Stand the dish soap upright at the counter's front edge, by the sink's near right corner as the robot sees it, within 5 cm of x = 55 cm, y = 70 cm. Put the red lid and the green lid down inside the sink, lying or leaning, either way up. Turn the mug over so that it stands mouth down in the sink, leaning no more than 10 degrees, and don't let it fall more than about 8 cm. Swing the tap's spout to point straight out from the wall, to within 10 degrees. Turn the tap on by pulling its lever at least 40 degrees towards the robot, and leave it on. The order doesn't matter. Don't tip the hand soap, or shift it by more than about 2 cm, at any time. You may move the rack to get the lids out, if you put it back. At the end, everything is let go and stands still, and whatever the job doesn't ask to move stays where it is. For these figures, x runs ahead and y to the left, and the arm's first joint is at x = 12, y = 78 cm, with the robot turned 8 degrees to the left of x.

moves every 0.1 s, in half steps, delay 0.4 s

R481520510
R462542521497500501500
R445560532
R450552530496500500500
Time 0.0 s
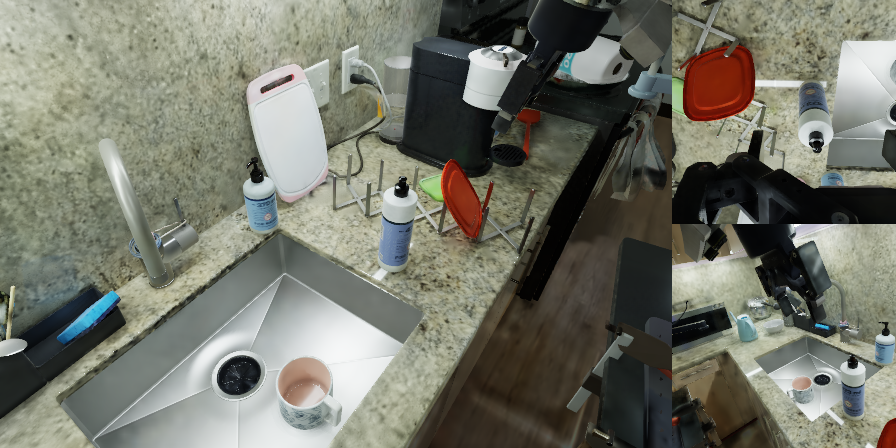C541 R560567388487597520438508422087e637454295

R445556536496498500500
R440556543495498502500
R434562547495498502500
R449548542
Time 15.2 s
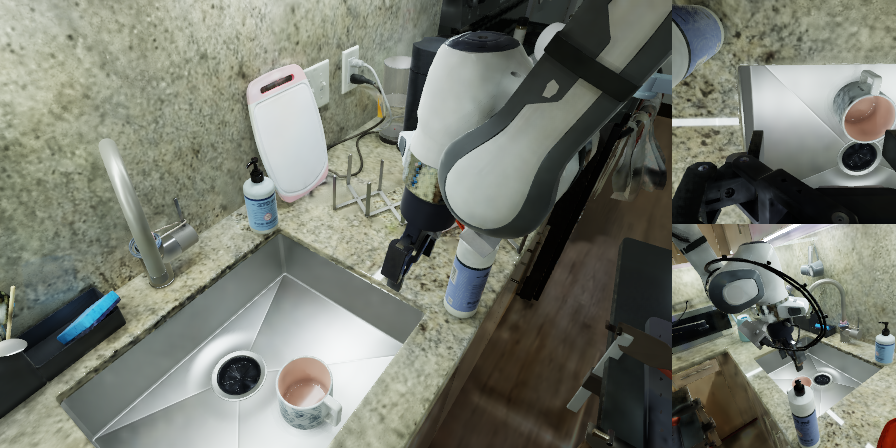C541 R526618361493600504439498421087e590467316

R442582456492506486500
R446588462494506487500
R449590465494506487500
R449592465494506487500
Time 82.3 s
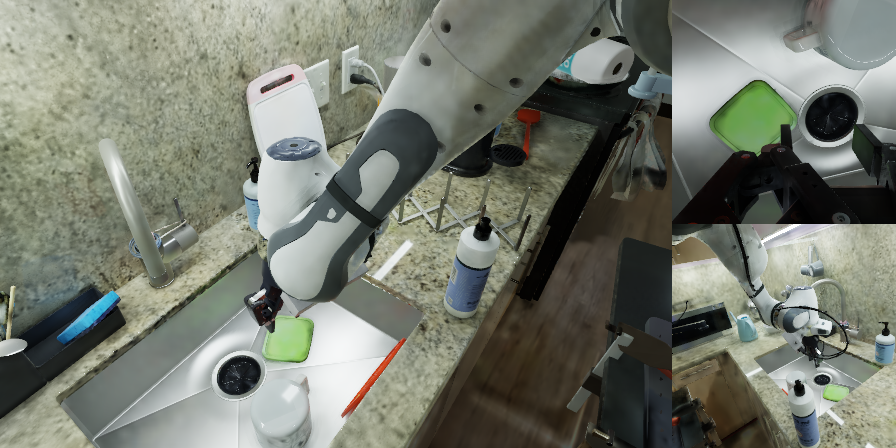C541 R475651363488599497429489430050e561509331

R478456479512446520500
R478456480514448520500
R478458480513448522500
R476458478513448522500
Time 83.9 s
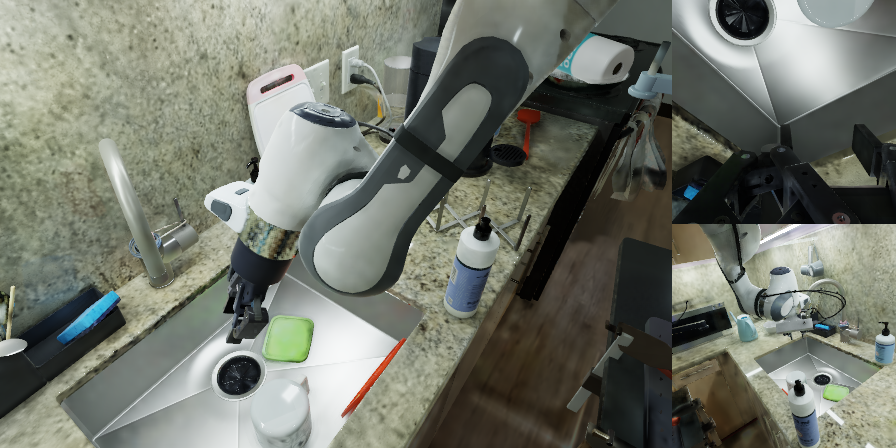C541 R461626343459591489531502405050e573498341

R467468491542464519500
R467466491544466519500
R466466489547466518500
R466464489547466518500
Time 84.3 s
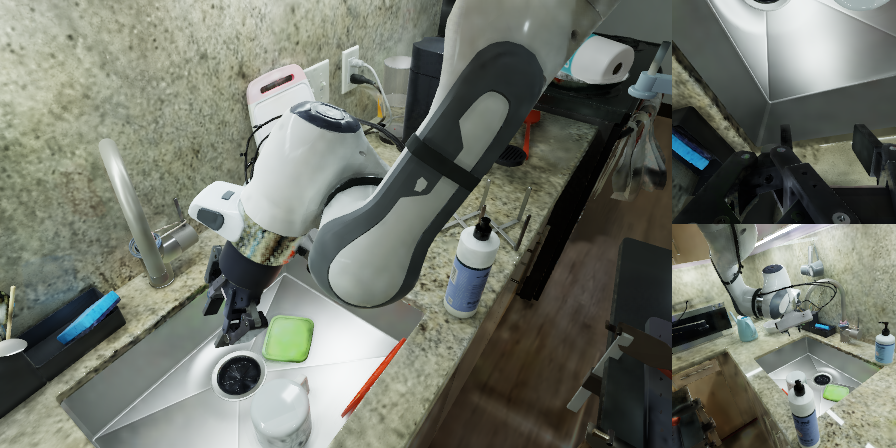C541 R457622339453588492549518415050e573497339

R466460487547466518500
R465460484547466518500
R465460484547464518500
R466462482547464518500
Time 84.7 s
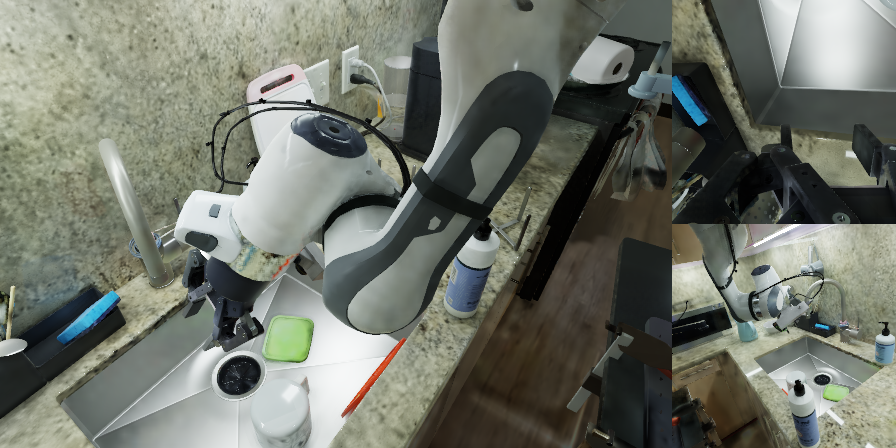C541 R452618336447585501561539431050e568494329

R465462480545464517500
R458466486542466519500
R450472491540468518500
R433486512531474514500
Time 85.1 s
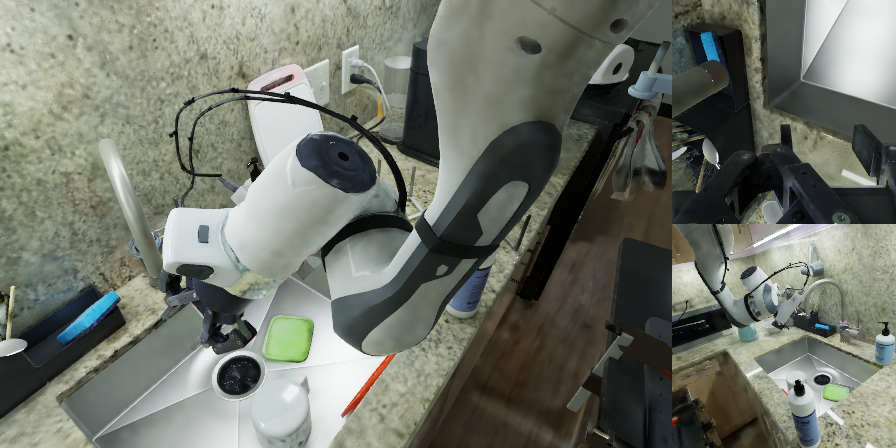C541 R448613333440579510567557452050e563493314

R416494534522480511500e470558521
R409498542513486510500
R415502563510490508500
R425506576507492505500
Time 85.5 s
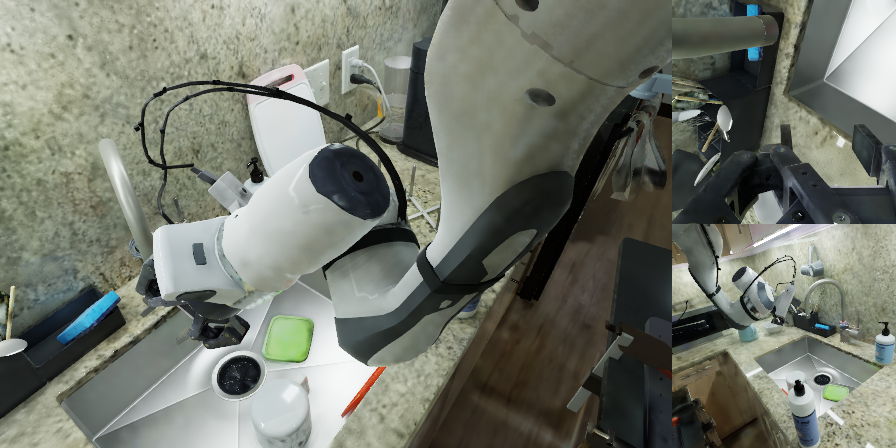C541 R445608332433573515569568475050e560493302

R464508576505496504500
R497508574503500503500
R523510563503504503500
R529508541503504503500
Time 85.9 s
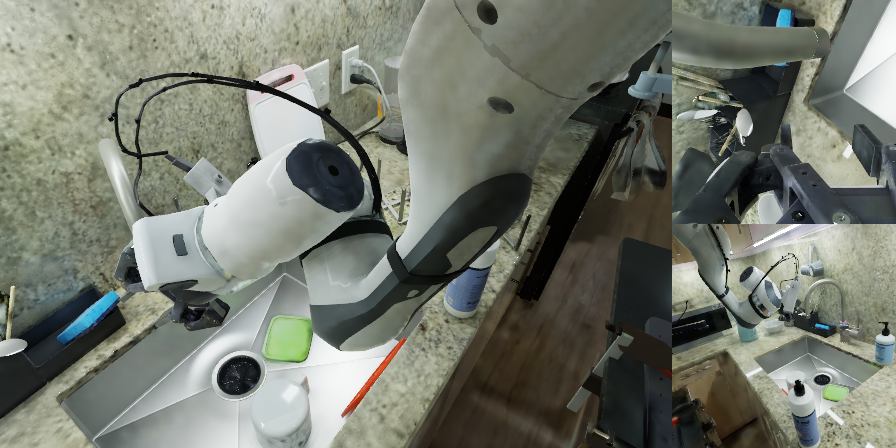C541 R437606338430570516568572483050e558497305

R532506534503506503500
R522502521501504503500
R519498518501506503500e500496494
R514494518500506504500
